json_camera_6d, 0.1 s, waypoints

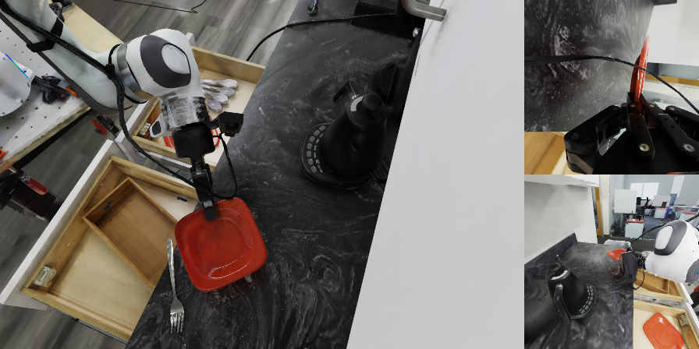R -99 75 648, 23 97 3, 11 0 -99, 7. Camera 714, -1 -45 -90
{"arm": {"position": [-0.099, 0.075, 0.648], "rotation": [0.965, -0.237, 0.110, 0.115, 0.004, -0.993], "gripper": 0.007}}

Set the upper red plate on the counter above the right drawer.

{"arm": {"position": [-0.058, 0.141, 0.653], "rotation": [0.938, -0.314, 0.145, 0.169, 0.051, -0.984], "gripper": 0.000}}
